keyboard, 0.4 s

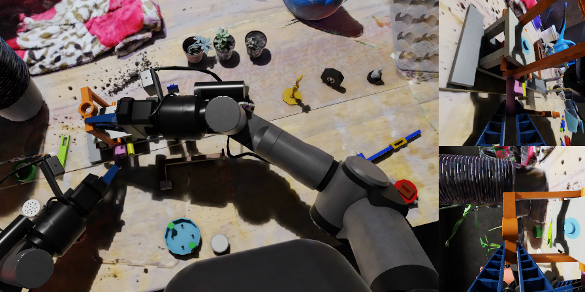R -257 693 275, -99 16 5, 16 99 4, 16. L -232 804 216, 42 41 81, 55 -82 12, 13. Camera 841, 0 95 31, 100 0 0

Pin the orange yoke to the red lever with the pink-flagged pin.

R> a21 f5 s5 i2 l11 x16 L> f1 s1 x13
